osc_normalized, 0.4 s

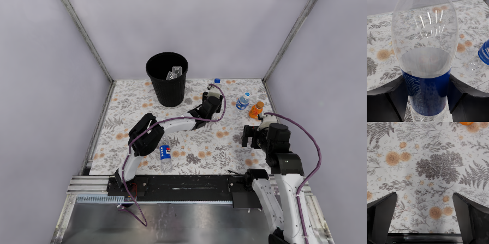R 188 -303 185, 79 1 -61, 1 -100 0, 86. L 419 -147 166, 90 -35 -26, -34 -94 8, 50. Camera -123 11 855, 51 1 -86, 0 -100 -1

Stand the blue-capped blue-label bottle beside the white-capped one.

[0.000, 0.000, 0.000, 0.000, 0.000, 0.000, -0.99, 0.018, -0.210, -0.087, -0.042, -0.415, -0.059, 0.34]
